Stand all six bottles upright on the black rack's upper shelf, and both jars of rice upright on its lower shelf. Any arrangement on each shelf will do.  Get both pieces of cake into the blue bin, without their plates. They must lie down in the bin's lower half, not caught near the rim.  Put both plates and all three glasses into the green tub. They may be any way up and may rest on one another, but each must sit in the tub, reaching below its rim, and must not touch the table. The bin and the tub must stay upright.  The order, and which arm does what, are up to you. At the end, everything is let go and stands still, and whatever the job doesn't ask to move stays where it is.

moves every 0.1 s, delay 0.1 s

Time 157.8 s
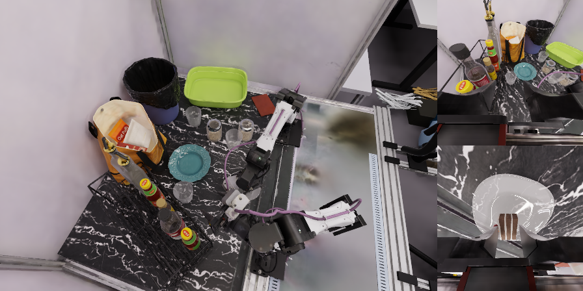C558 R532742343483598491452500588044 L491659300425509566566498575069

R500499500500500500488
R500499500500500500488
R500499500500500500488
R500499500500500500488
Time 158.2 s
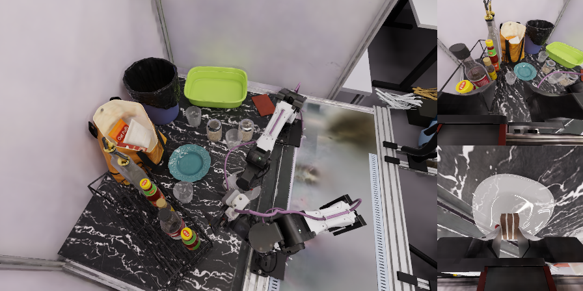C558 R532742343483598491452500588031 L491659300425509566566498575069

R500499500500500500488
R500499500500500500488
R500499500500500500494
R500499500500500500494
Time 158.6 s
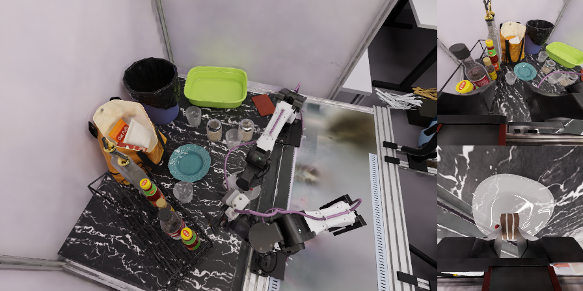C558 R532742343483598491452500588030 L491659300425509566566498575069

R500493500500500500494
R500487500500500500504
R500476500
R499465499
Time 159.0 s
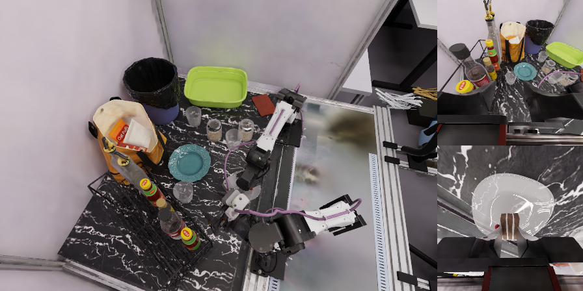C558 R533741343484598492452499588030 L491659300425509566566498575069

R496457499496500503500
R494452501493499506500
R495460502493499506500
R494470501494499505500
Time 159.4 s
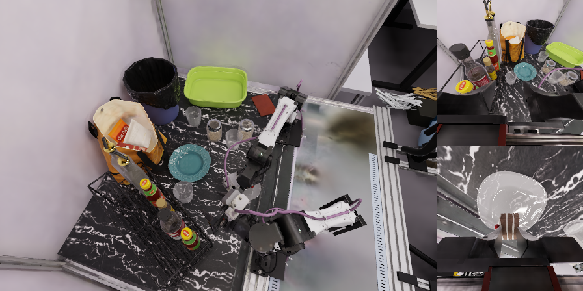C558 R533732343482598489452501588030 L491659300425509566566498575069

R495483502497500503500
R496492503
R495493503
R495493503
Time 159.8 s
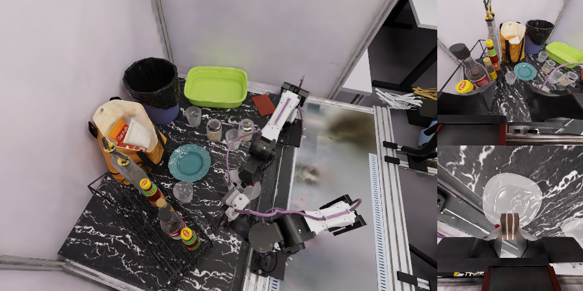C558 R533729343480597488452502588030 L491659300425509566566498575069

R495493502
R497493501
R497493501
R497494500
R498497500
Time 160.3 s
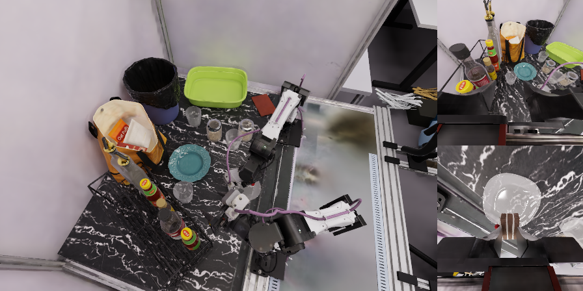C558 R532728343479597487451502587030 L491659300425509566566498575069

hold
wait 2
R495492504498500502500
R491483508496501504500
R482469518493503507500
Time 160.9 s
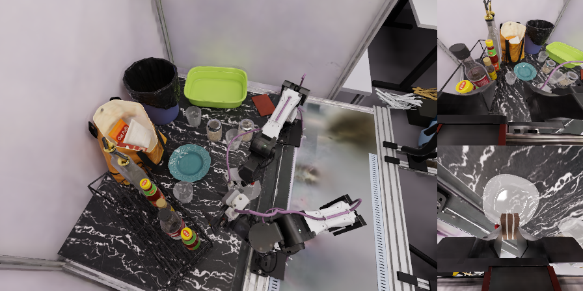C558 R531726344478597486451502587030 L491659300425509566566498575069

R477460526492505509500
R471458535492507510500
R468460539493508510500
R467465543495509509500
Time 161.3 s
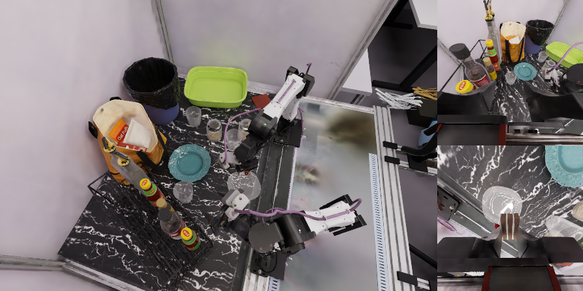C558 R521710353465591477458507591030 L491659300425509566566498575069

R467468544496509509500
R466470545497510509500
R464468544497510510500
R461466543496510511500
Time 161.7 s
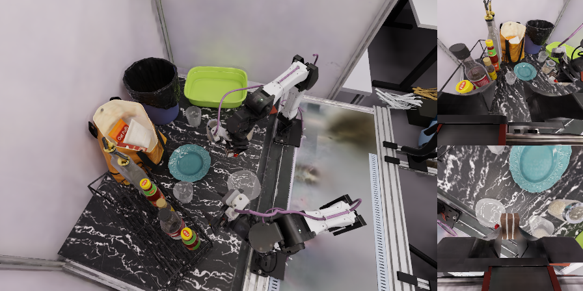C558 R510699368453586478470508595030 L491659300425509566566498575069

R458463541496510513500
R461465535496508513500
R464468529496507512500
R467471524496506511500
